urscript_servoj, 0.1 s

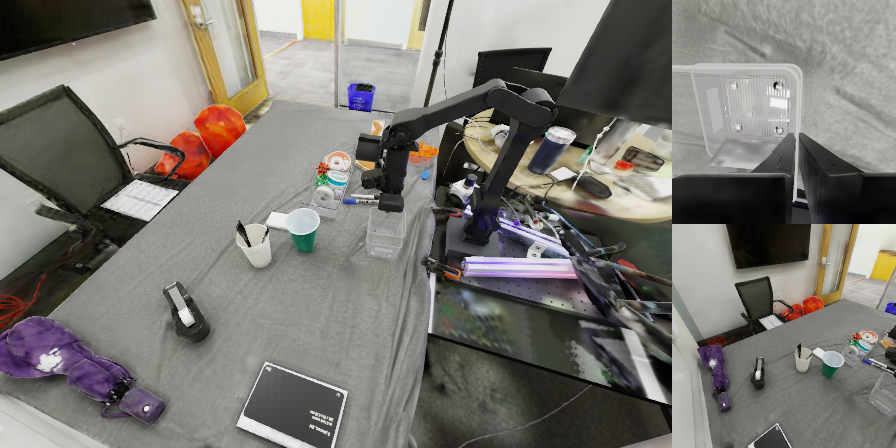R joints 4 92 62 -61 -7 -4, 265 38 127, -2 12 -99, 12 -98 -12, 1. Camera 243 611 667, 20 -64 -74, -95 -30 0
servoj([0.0632, 1.6043, 1.0790, -1.0587, -0.1240, -0.0624])
rq_move(254)

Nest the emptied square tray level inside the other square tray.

servoj([0.0728, 1.6235, 1.0385, -0.9974, -0.1137, -0.0482])
rq_move(255)
